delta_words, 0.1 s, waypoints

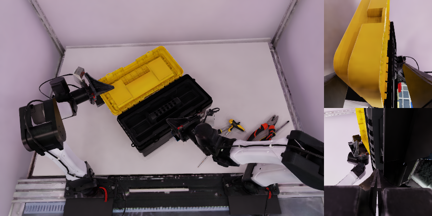R -2 802 414, -55 25 80, 14 97 -21, 0. L -252 812 561, 82 13 55, 24 -96 -13, 86. Camera 956, -4 86 51, 100 4 0

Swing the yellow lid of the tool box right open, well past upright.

R right 8 down 14 near 3 tipnear 1 cw 1 tipright 2 L left 5 down 13 away 3 tipnear 11 ccw 7 tipright 8 open 1
